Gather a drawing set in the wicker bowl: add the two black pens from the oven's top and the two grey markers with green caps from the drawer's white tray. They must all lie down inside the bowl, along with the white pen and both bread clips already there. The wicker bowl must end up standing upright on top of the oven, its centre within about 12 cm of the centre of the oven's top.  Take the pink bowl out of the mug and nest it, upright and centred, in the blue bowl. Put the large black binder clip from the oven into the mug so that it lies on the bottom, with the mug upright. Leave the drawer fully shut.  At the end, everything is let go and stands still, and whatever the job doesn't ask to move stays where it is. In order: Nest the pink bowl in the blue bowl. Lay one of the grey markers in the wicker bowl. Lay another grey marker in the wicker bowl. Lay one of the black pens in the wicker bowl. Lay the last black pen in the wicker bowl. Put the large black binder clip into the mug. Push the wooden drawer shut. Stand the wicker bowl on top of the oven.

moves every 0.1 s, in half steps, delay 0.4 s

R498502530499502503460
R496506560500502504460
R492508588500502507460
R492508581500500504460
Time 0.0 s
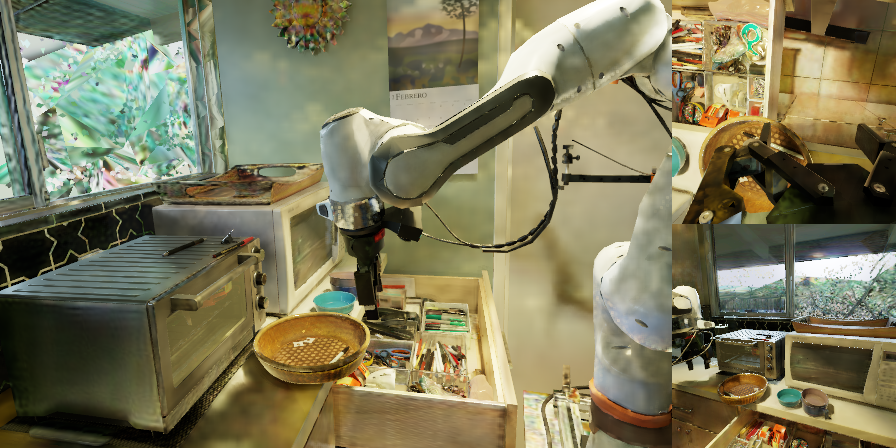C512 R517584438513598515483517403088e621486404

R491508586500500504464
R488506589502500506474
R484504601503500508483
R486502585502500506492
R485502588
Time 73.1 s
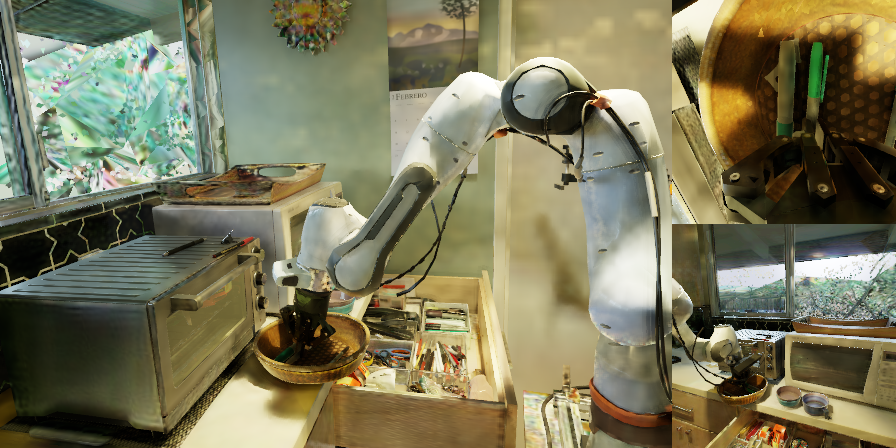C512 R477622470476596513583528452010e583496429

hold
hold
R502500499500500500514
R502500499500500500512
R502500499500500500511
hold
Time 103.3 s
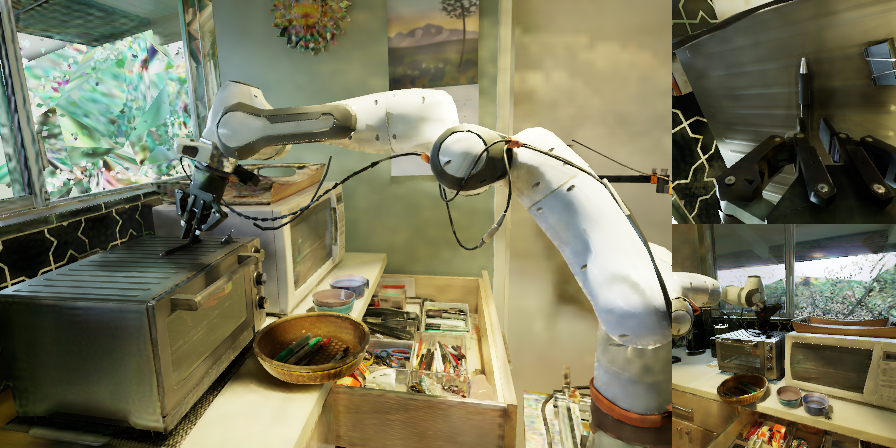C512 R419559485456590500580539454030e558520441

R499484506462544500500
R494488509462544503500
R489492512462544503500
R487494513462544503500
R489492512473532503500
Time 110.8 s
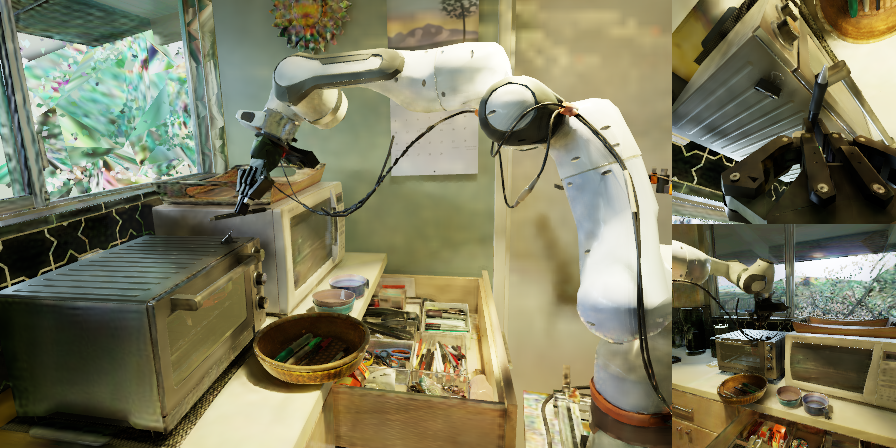C512 R451546486456586475559506419010e581500439

R601486454498484501491
R603490453498484501491
R612492452497482502491
R593490457497486502491
R589506457498484504491
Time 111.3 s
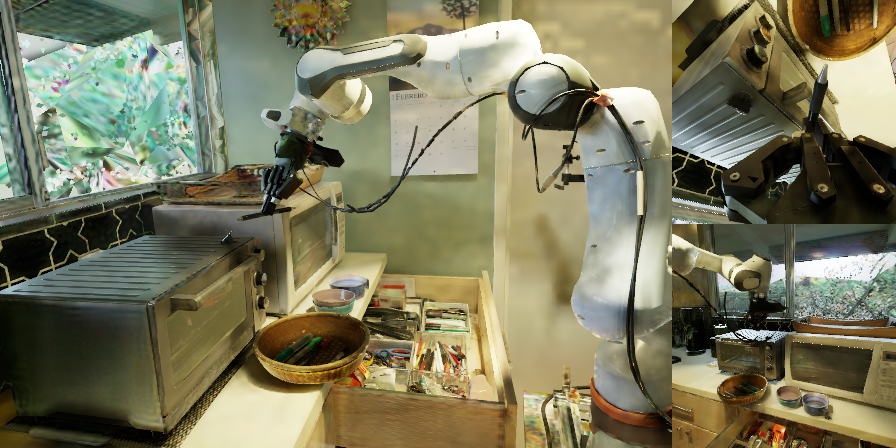C512 R466546482459587472564505423010e591493431

R586524457498482504491
R590540454495478503491
R573528458495482503491
R556540464496484505491
R541550467496484505491
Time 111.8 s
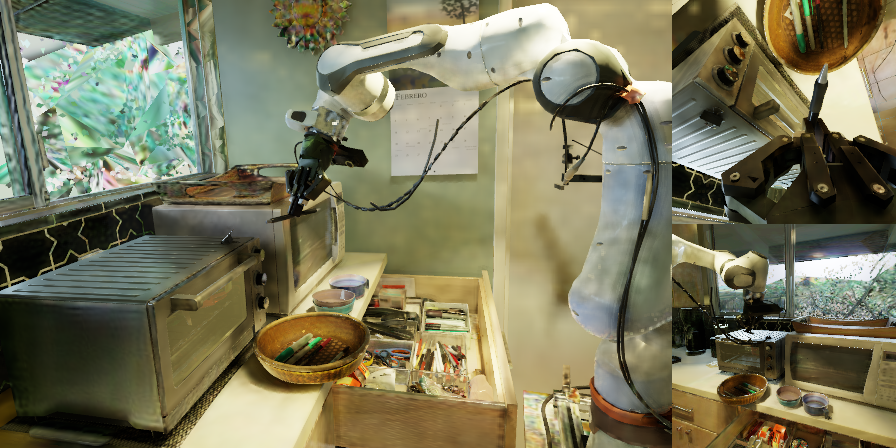C512 R480548479462587469569504428010e597489424

R532566468496482505491
R522552474497486507491
R511556481497486507491
R504560483498486508491
R499572487498486508491
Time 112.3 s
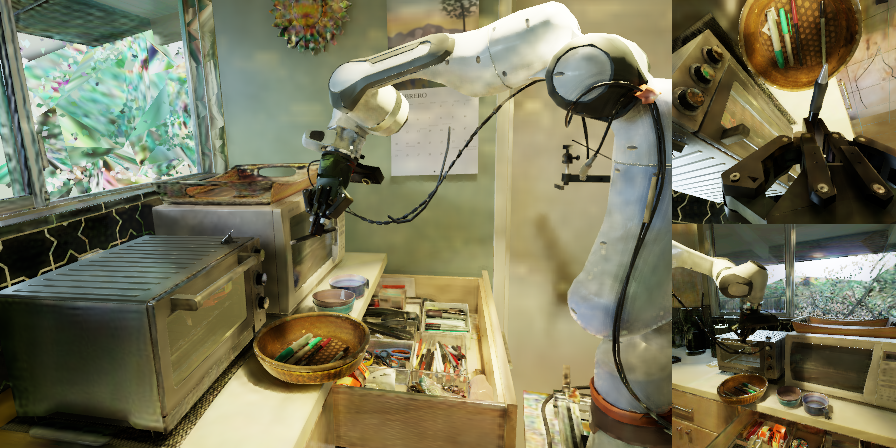C512 R490560476467587464575501434010e600488421

R494558487497488507491
R492562484497488507491
R489566483497486507491
R489576483497484507491
R490558485497486507491
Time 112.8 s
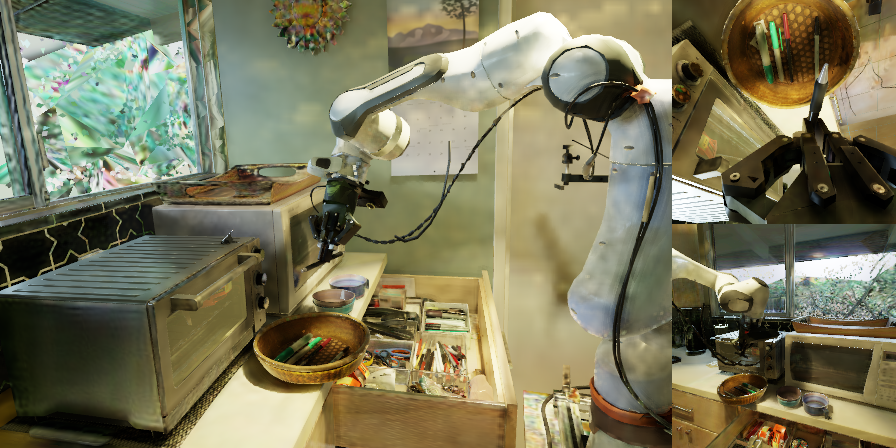C512 R493575476470587461579500439010e599489423

R490562485499486506491
R490566488499486506491
R490576485499484506491
R493560485500486504491
R488562481500488504491
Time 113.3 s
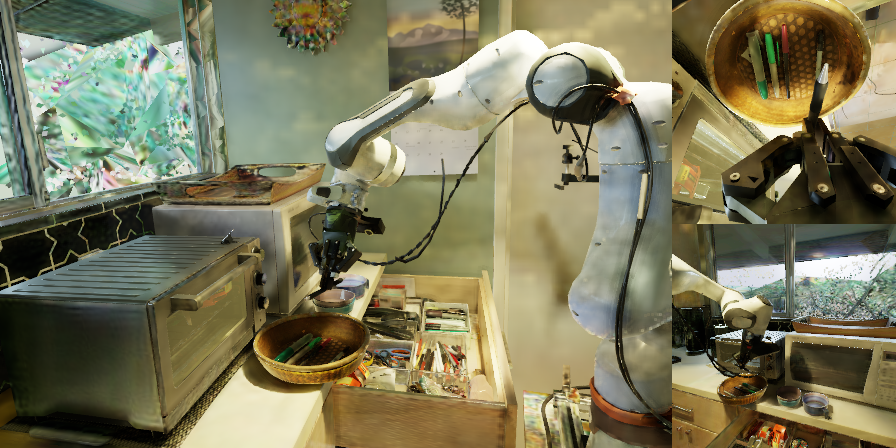C512 R493589475473586457582498443010e595491428

R486566478500492504491
R485562474502492506491
R484562472502494506491
R485552474502494506491
R485540476502496506491
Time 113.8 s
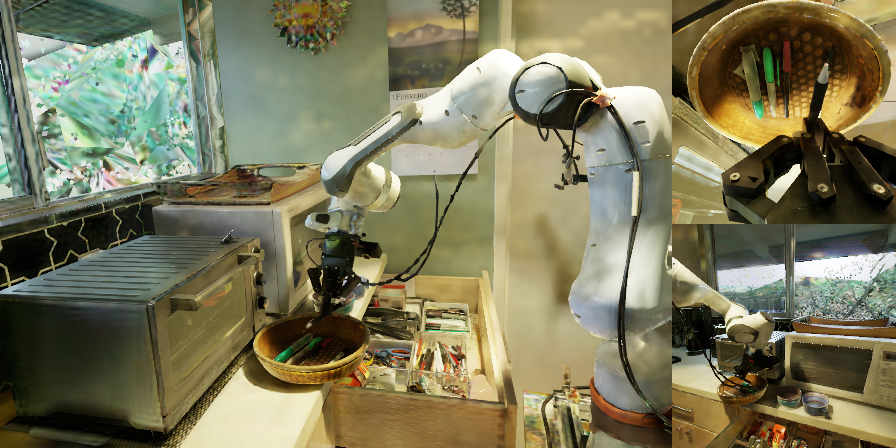C512 R492604474475586455585498447010e591494434

R486530478500496504491
R487520480499496506491
R488514481500496507491
R489510486500496507491
R490508488500496507491
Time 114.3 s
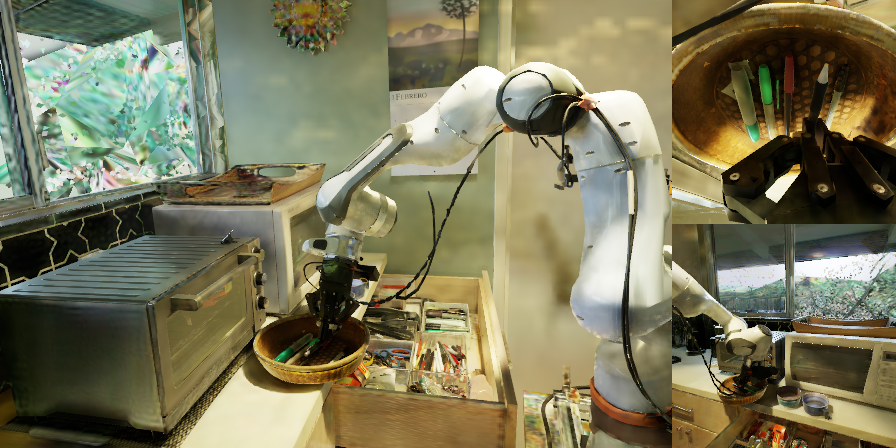C512 R490617471476586456585498448010e588497438

R491502489500496507491
R492500488500496507491
R492500488500496507491
R492498488500496507491
R492496488499498506491
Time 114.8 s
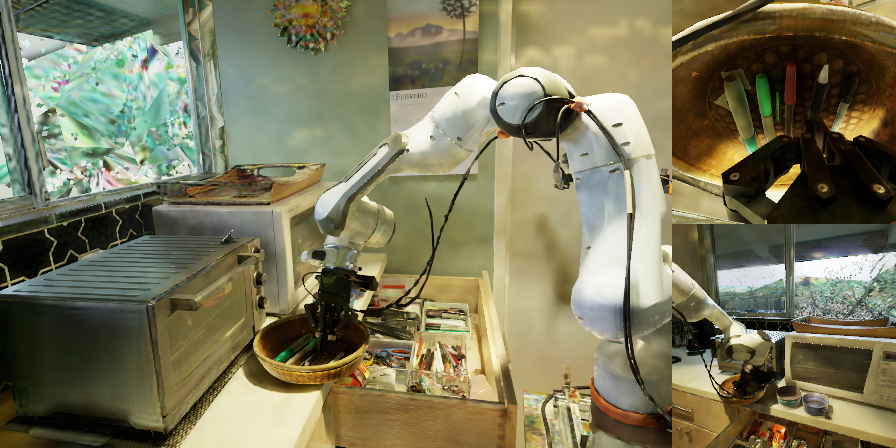C512 R490621470476586456586498448010e586498440

R491492489499498506491
R491490489499498506491
R491490489499498506491
R491490489499498506491
R491490489499498506491
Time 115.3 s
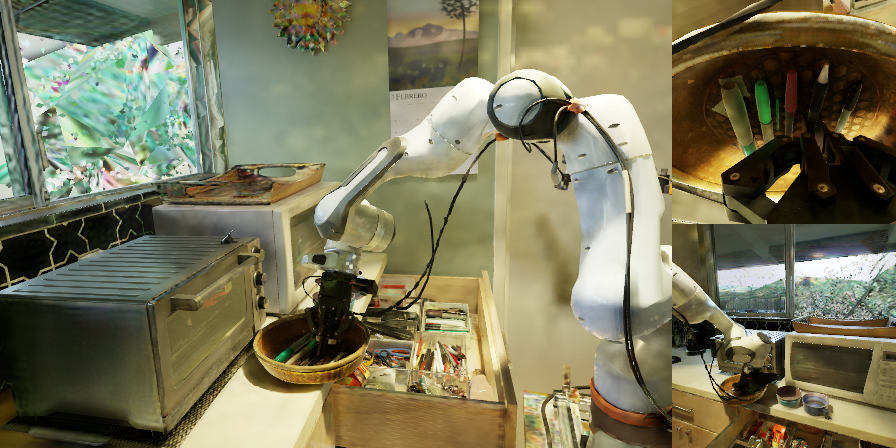C512 R490623470476586456586498449010e585499441

R492492491499498506491
R496492493
R499494498
R502494499
R504496500
R506496501
R506496501
R504496500
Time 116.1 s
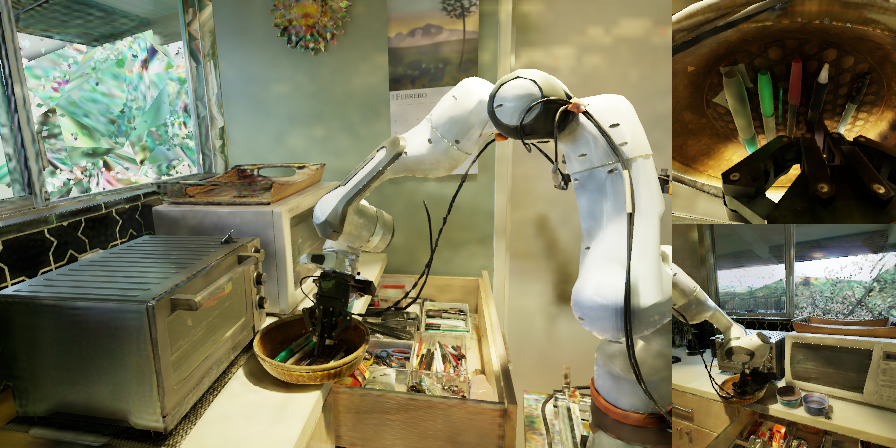C512 R488622468474586455586500450010e585499441

R502496499
R502496499
hold
hold
hold
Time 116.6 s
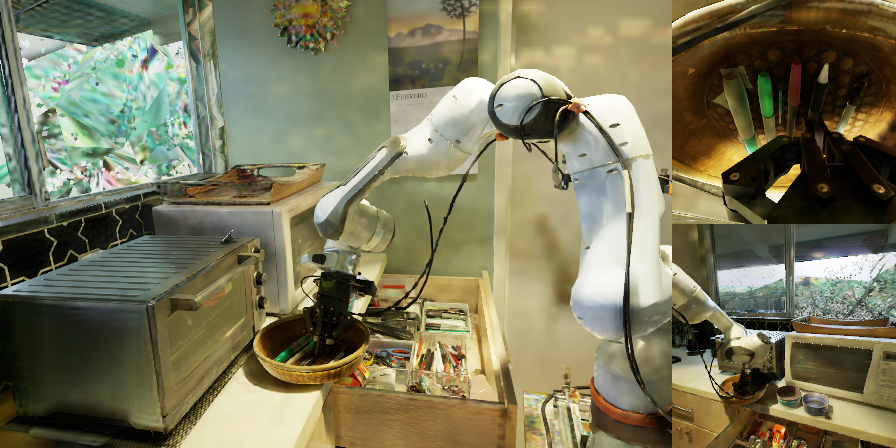C512 R488622469474585455586500450010e585499441

hold
hold
R500500500500500500514
R500500500500500500511
R500500500500500500510
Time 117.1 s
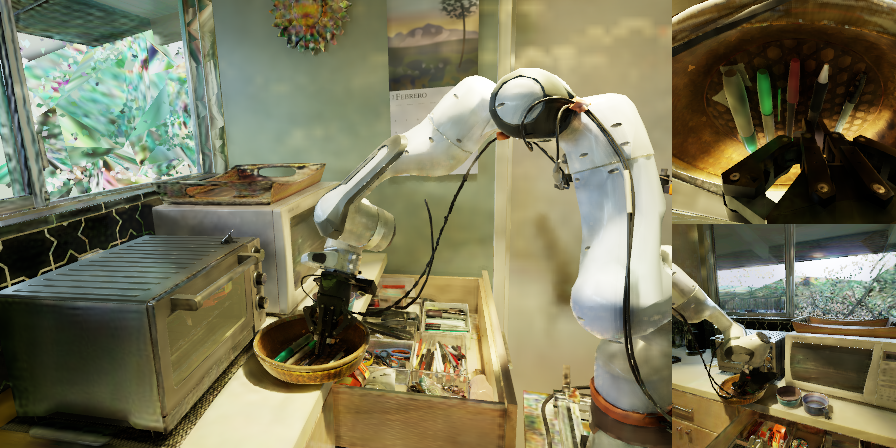C512 R489622468474586455586500450010e586498440

hold
hold
hold
hold
hold
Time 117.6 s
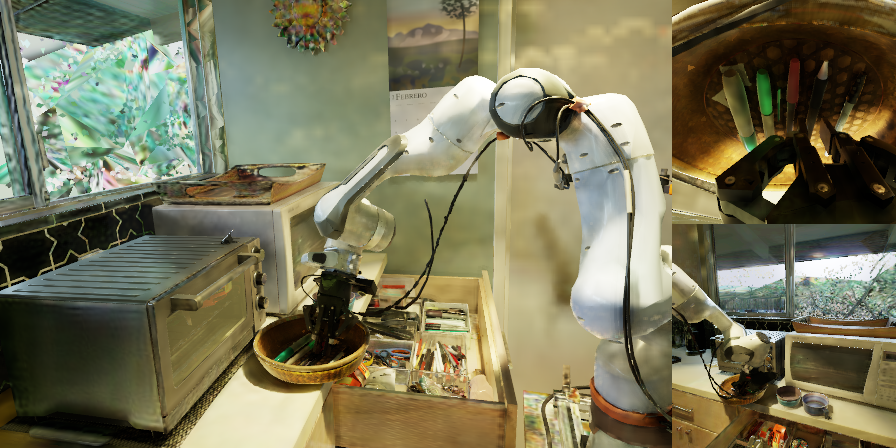C512 R489622468474586455586500450020e586498440

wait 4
R504472507500502500500
R509444513502506499500
R513402520504520495532
R517368522503532491532
R517344515505538490529
R519334507506540487520
R518334498506542487511
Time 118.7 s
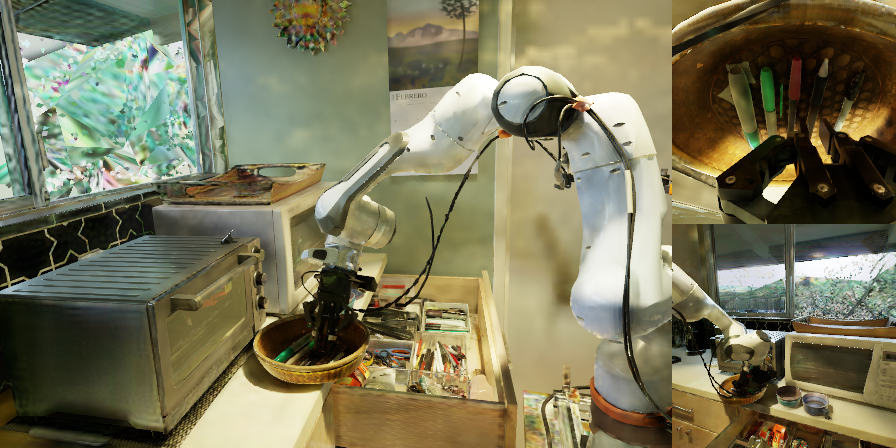C512 R489617471472586457585501447023e588496437

R518338495506544487500
R518344498506544484500
R516346502506542484500
R499348510507544481500
R484348520508548483500
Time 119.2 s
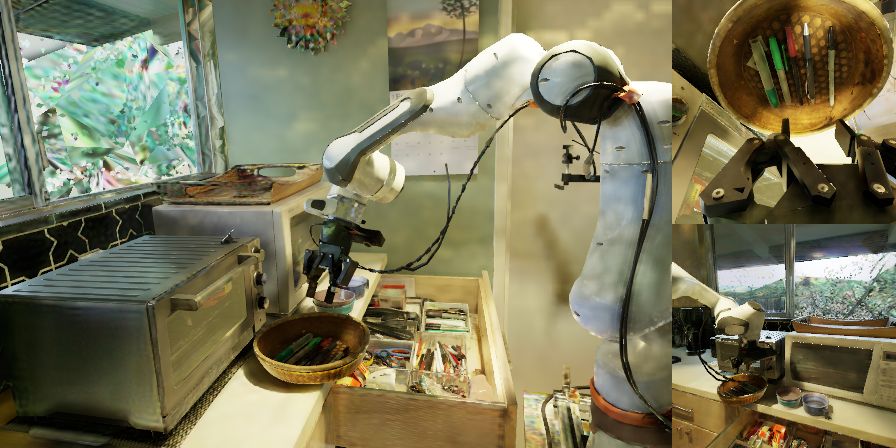C512 R489587473466589468570501429052e597489423

R457368530508550483500
R436386537505552482500
R418424543504548483500
R405454549502544484500
R401480554500540486500
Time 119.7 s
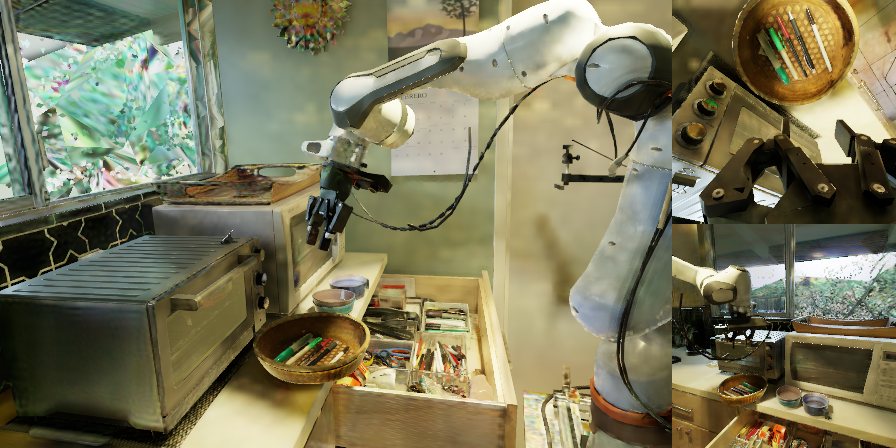C512 R488558474466592484547502412052e603487412

R395496558500536488500
R393502559500534488500
R389504560501532490500
R410504548499524491500
R410504548497522492500
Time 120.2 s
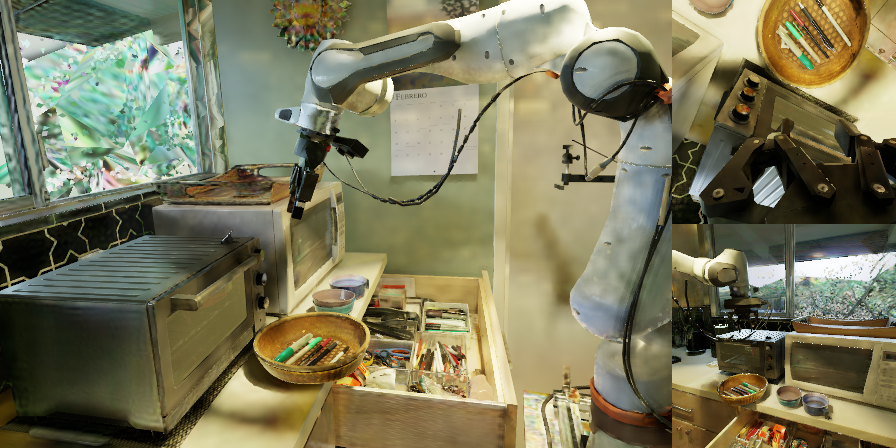C512 R475547479469595497523505403052e597489418

R409504551498522494500
R406504553500522493500
R414506548500518493500
R424516544498514494500
R433522543500510496500
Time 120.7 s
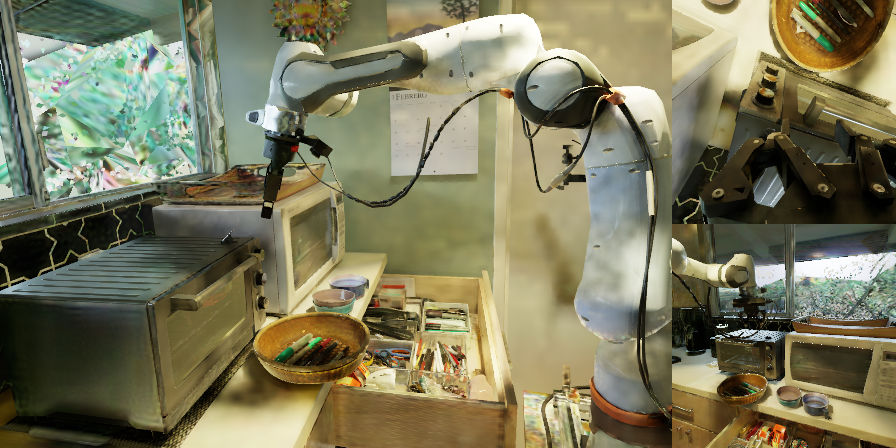C512 R460547485473596503509505401052e586495431

R443524541500510496500
R453524537500508496500
R459522533501508494500
R465520530501508494500
R470518527502508496500
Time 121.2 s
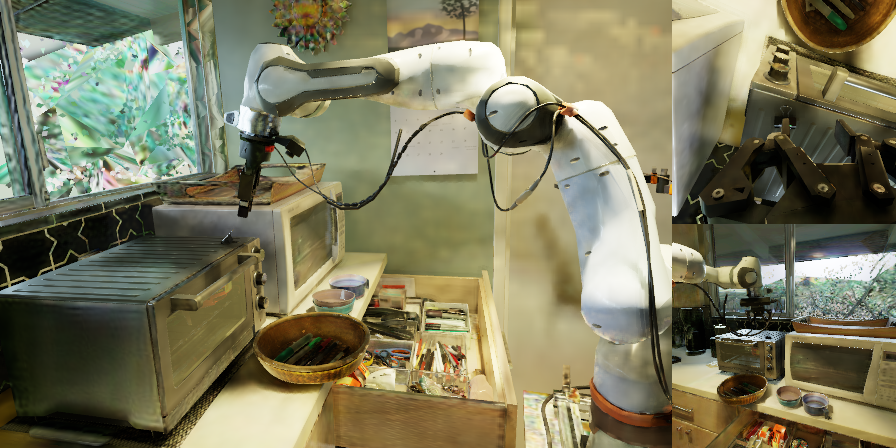C512 R448548490474596503505505400052e574504439

R471518526502508496500
R476520525502508496500
R477520524503508493500
R482520521503508493500
R486518519504508495500
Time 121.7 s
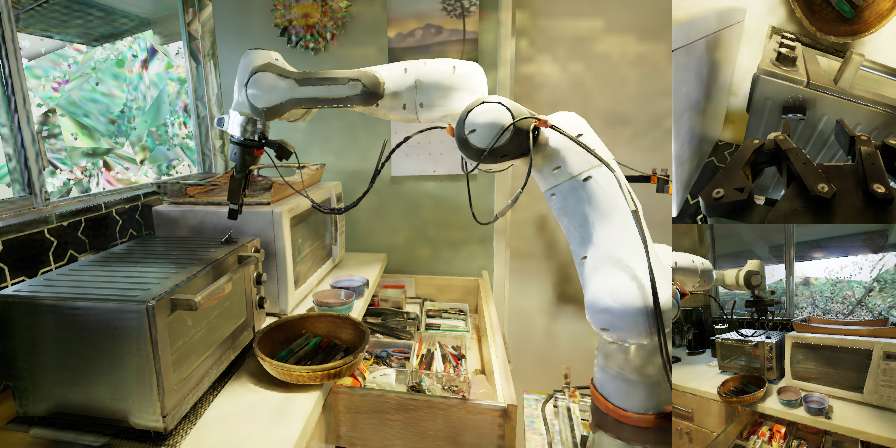C512 R443549492473596503505504400052e568510442

R490518518504508495500
R495516518504508495500
R495514518504508495500
R496514517504508495500
R495512515502506496500
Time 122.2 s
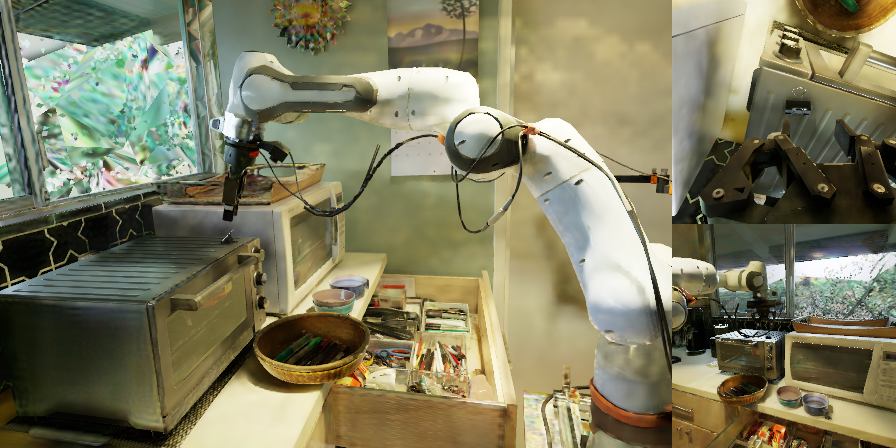C512 R441550493473596502505504400052e564514443

R495506510
R497500507
R498496504
R501494502
R503496501
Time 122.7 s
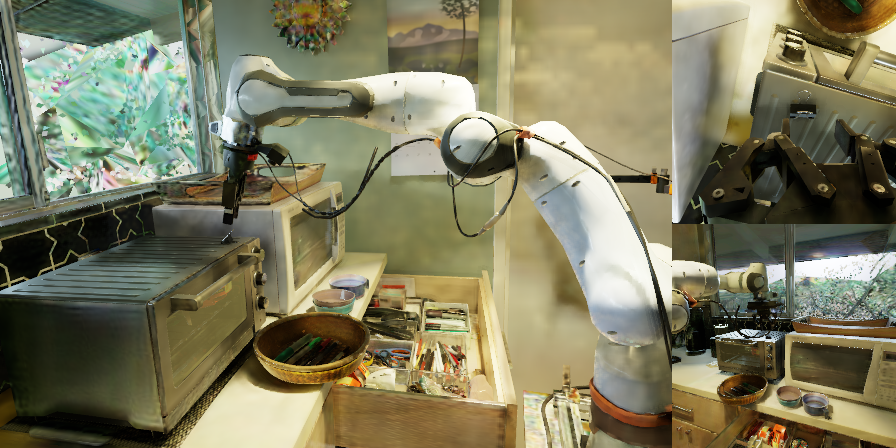C512 R440552494476597504502505400052e563516443

hold
hold
hold
hold
hold
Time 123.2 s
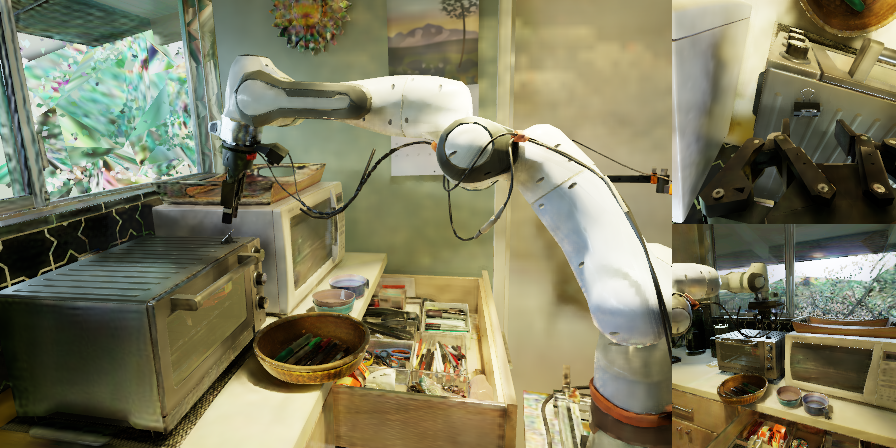C512 R440551495475597504502505400052e561518444

hold
hold
hold
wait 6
R497516502498500501500
R492532503498500504500
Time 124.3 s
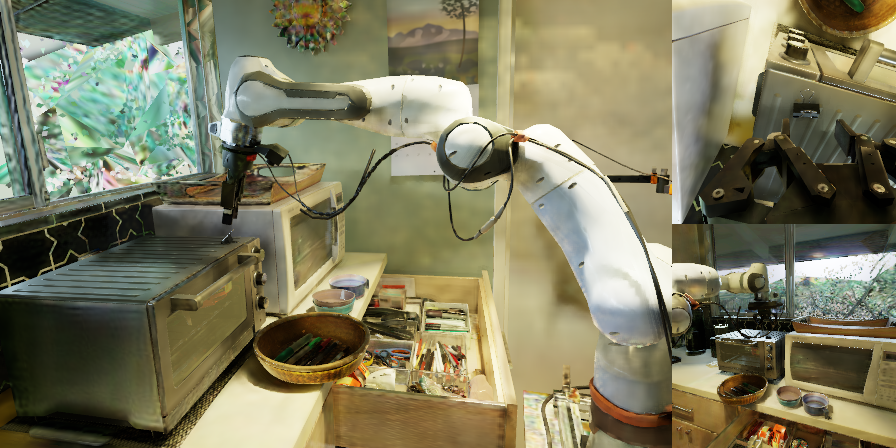C512 R440552495476597504502505400052e561517444

R491538504
R489538502
R491530497
R490522495
R491518494
R491510494496500505500
R492510495496500505500
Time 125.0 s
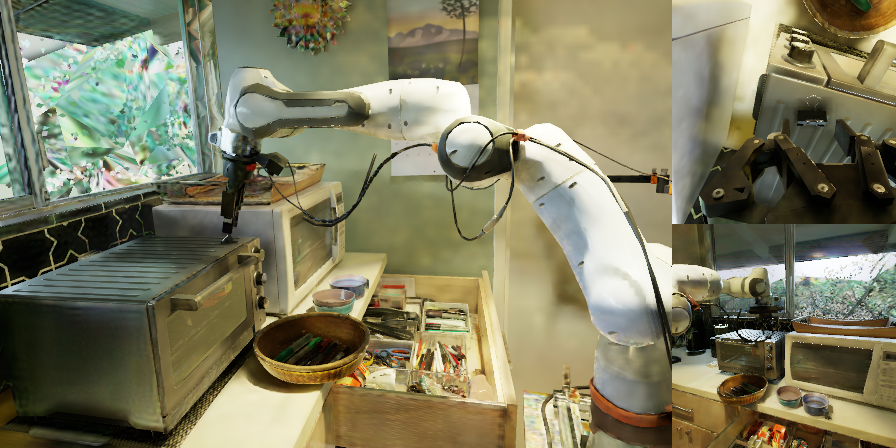C512 R439558496476597505502505400052e562517444

R491510497496502505500
R492506495
R492506495
R490506495
R490506495
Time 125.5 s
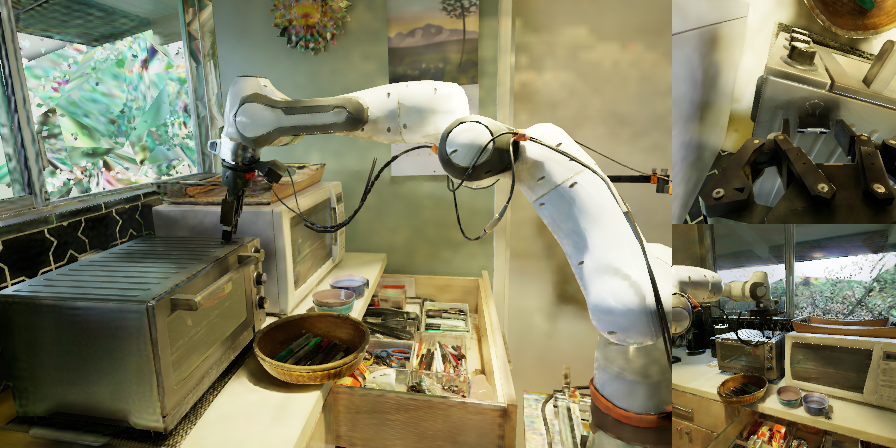C512 R438562496476597504502505400052e562517445

R490508495
R491504497
R491502497
R492500498496502505460
R492500498496502505460
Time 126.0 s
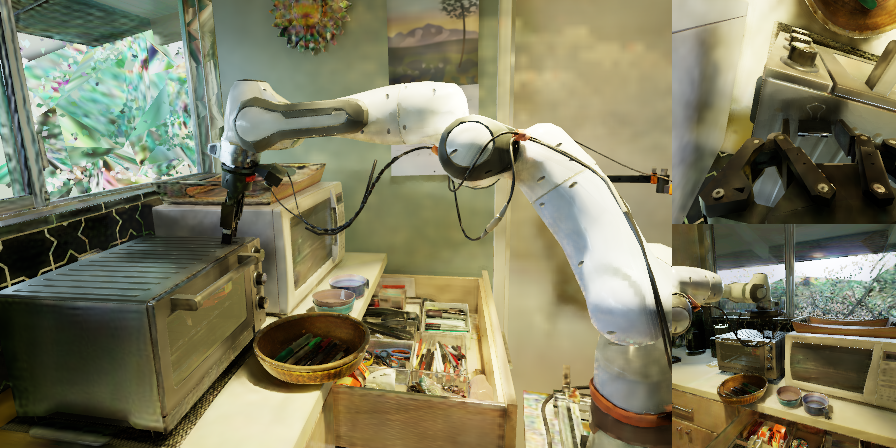C512 R438564496476597504502505400052e563517445

R493500497498502504460
R494502499497502502461
R496504498498500501467
R498504497498500501467
R498504497500500500467
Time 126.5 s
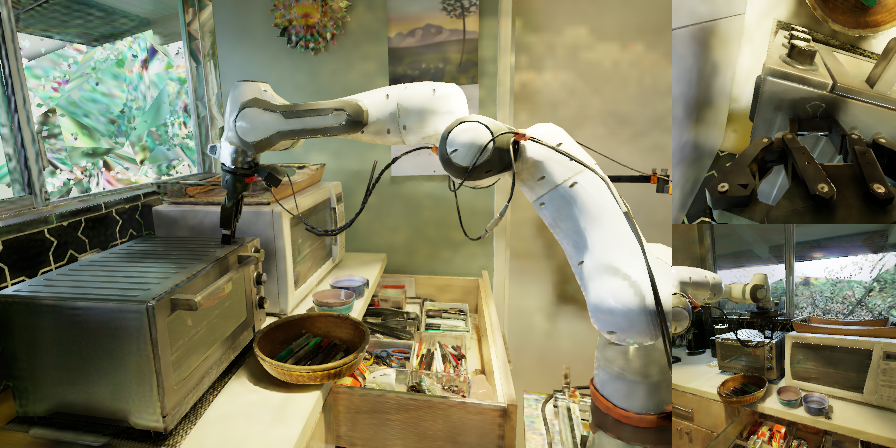C512 R437563496474597504502504400034e563517445

R498504497
R499504498
R499504498
R499504498
R499504498
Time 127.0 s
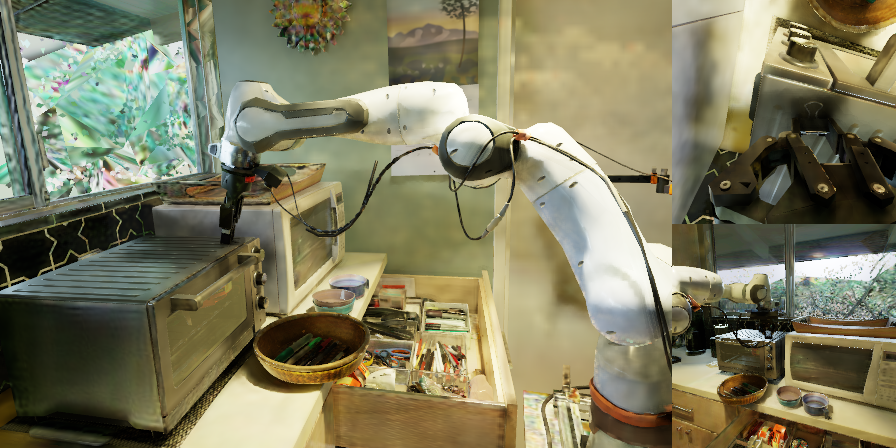C512 R437563496474596503501504400033e564516445

R499504498
R499504498
R499504498
R499504498
R499504498
R499504498
R499504498
R505478497
R512454497
R540446500499502498490
R569438503499504498490
R588440508497506499490
R608456509
R614472508500504500490
R616486506
R590490499
R590492499504498500490
